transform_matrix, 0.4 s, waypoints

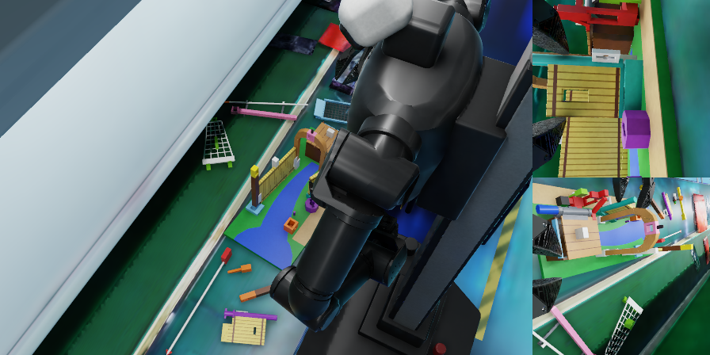R 234 -317 189, 26 78 -57, 95 -31 0, 22. L 167 -40 101, 85 -46 -25, 47 88 0, 68. Camera -68 731 1265, 26 -50 -83, -89 -46 0
right matrix: 0.179 0.950 0.256 0.234 0.545 -0.312 0.778 -0.317 0.819 0.000 -0.574 0.189; gripper: 0.022
left matrix: -0.225 0.474 0.851 0.167 0.120 0.880 -0.459 -0.040 -0.967 -0.001 -0.255 0.101; gripper: 0.068

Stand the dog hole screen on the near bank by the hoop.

right matrix: 0.180 0.949 0.257 0.234 0.544 -0.314 0.778 -0.317 0.820 0.000 -0.573 0.189
left matrix: -0.223 0.480 0.849 0.167 0.122 0.877 -0.464 -0.040 -0.967 0.000 -0.254 0.100; gripper: 0.081
